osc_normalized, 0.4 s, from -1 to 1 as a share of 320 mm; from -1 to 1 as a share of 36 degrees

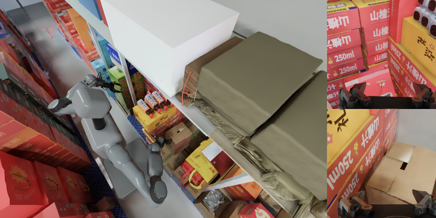R 436 -169 450, 64 32 -70, 45 -89 0, 89. L 296 451 643, 76 -31 -57, -37 -93 1, 89. Camera 97 -615 1795, 30 46 -84, 83 -56 0

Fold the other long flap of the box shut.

done
